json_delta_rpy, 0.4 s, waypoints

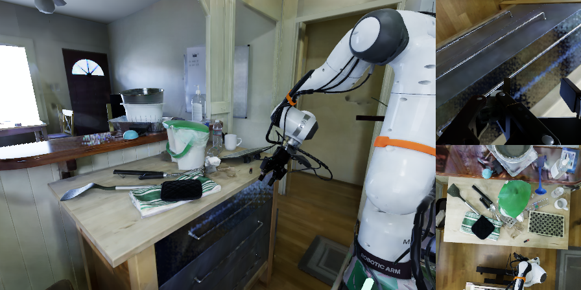R 426 -133 9, 26 49 -83, 28 78 56, 61. Camera -3 635 403, 66 -71 -26, -73 -68 0

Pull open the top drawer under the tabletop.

{"arm": {"position": {"x": 14.8, "y": -40.9, "z": -56.7}, "rotation": {"roll": 16.9, "pitch": -0.4, "yaw": -20.0}, "grip": 0.52}}
